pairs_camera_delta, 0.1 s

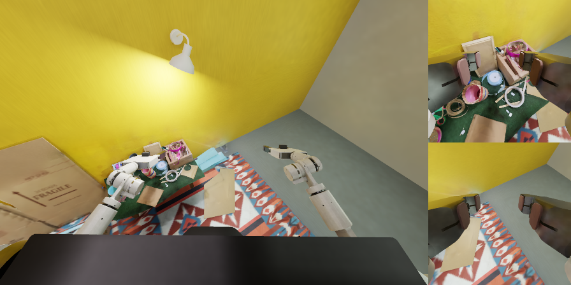R 422 40 1051, 1 -11 99, 100 5 0, 101. L -420 79 1060, 1 -16 99, 100 1 -1, 102. Base. Camera 1090, 1 -64 -77

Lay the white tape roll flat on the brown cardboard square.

R: position x=+0 y=+0 z=+0 | L: rotation rx=-0.1 ry=+0.0 rz=+0.0 | base forward=+3 left=-1 turn_left=-0.5
